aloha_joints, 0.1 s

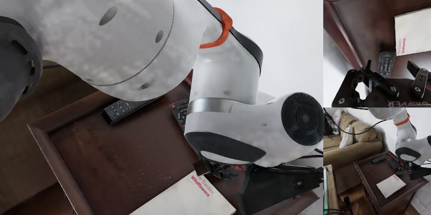R joints -23 41 11 -108 29 143 -120, 609 -73 67, 6 40 -92, -99 16 0, 88. Camera 274 -375 784, 33 53 -78, 85 -53 0
[-0.403, 0.721, 0.185, -1.882, 0.501, 2.491, -2.092, 1.00]

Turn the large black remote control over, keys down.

[-0.429, 0.745, 0.207, -1.845, 0.517, 2.459, -2.123, 1.00]
